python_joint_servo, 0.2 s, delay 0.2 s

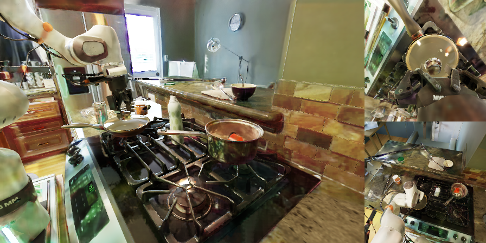R joints -31 -32 64 -145 29 130 60, 375 228 132, 10 -8 -99, 75 66 2, 72. Camera 179 -528 378, 51 78 -36, 83 -55 -1
arm.servo_j([-0.534, -0.561, 1.123, -2.539, 0.505, 2.260, 1.053])
arm.gripper.move(0.072)

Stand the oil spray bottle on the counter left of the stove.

arm.servo_j([-0.519, -0.575, 1.099, -2.528, 0.494, 2.229, 1.049])
